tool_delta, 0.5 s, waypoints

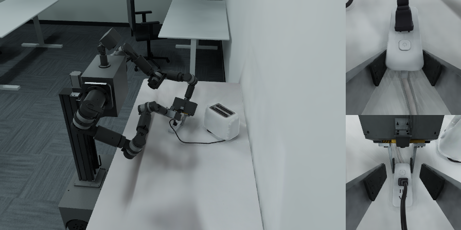R 13 1166 1684, 40 67 62, 85 -1 -53, 54. L 39 1241 1725, -34 75 -56, -86 0 52, 49. Camera 1262, 0 56 83, 100 0 0

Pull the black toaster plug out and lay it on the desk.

R498497504500500500499 L497500502499497498489
